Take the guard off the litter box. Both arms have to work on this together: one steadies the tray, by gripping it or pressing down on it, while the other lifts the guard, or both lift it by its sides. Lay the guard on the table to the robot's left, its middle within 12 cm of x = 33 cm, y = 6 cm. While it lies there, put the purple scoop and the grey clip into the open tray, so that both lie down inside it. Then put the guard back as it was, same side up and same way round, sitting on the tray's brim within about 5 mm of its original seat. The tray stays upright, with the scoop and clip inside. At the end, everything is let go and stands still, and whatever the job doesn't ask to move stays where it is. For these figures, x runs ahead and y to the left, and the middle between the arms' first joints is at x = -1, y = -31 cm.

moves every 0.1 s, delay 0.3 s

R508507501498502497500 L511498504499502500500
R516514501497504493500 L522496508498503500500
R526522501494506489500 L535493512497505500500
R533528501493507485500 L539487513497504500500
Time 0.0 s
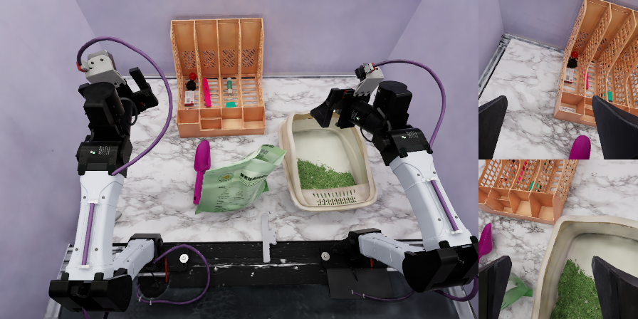C561 R565662383456540580589533532087 L438641381487517598596476517088

R532527500493506486500 L531487511498501500500
R533528499493506484487 L529488509498500500500
R534529497492505484487 L530486506499499500500
R532527497493505484491 L528485506499499500500
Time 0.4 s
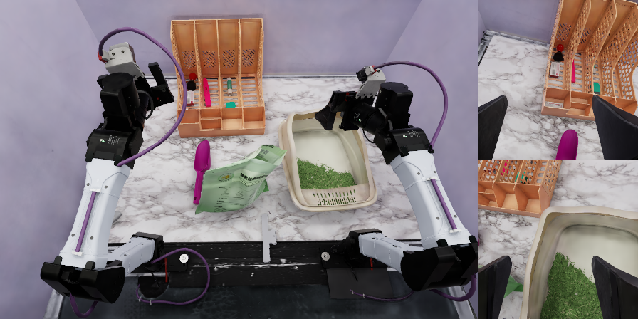C561 R572668383464548580593527526087 L452640386497522598597478508088

R534527496492505484491 L532486506499499501500
R535527495492505483491 L531488506499499501500
R533523496492504484493 L529488505499499501500
R535522494492505483490 L532488504500499501494
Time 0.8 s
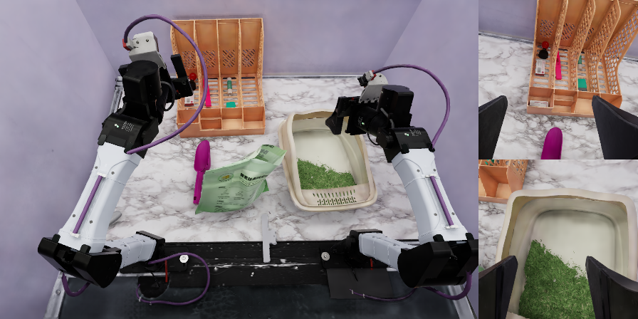C561 R580675382474557578597517519073 L464637389500524597598480505088

R535521493491505483491 L532486503501498502494
R534518492492505484493 L531487502
R535519492491505484491 L533487502501498501495
R536520492491505484491 L532487502501497501500
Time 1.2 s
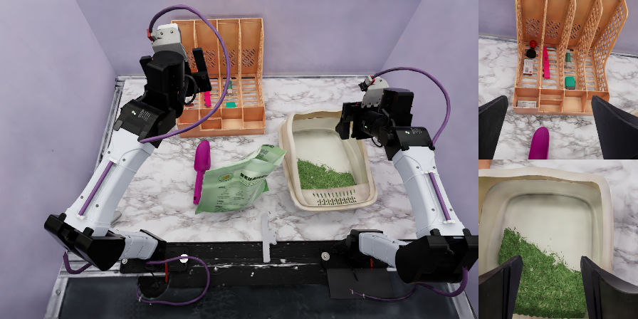C561 R589681381486565575599506514058 L476635390504525597598482501083

R533520492491504485493 L529487501502497501500
R529522494492503487495 L532488499502497501500
R524523496493502489500 L533489498502497502500
R520522498495502491500 L530487499503497501500
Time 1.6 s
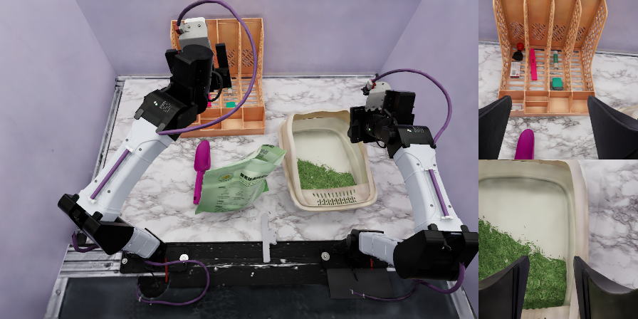C561 R598686379498571570599494509049 L490632391506524597599484498079

R516518500497501493500 L532488498503497501492
R513513504500501495500 L532490498503496501492
R511508507502501496500 L529489497503496501494
R509504508503500496500 L532492495503496501495
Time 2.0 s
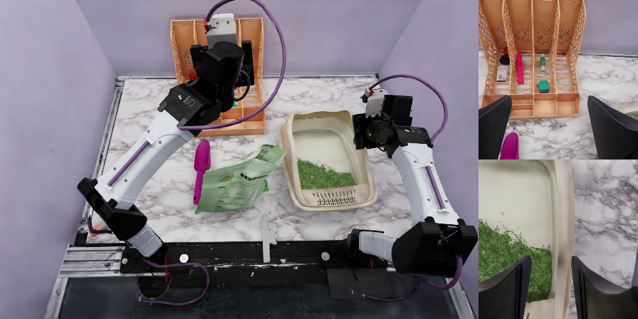C561 R603694376504577564599488508045 L502629391508522597599486495077

R508500508503500497500 L532495494503495501495
R507497507503500497500 L528495494503495500500
R507496506503500497500 L531500492502495501495
R506497506503500497500 L530505490501495501495
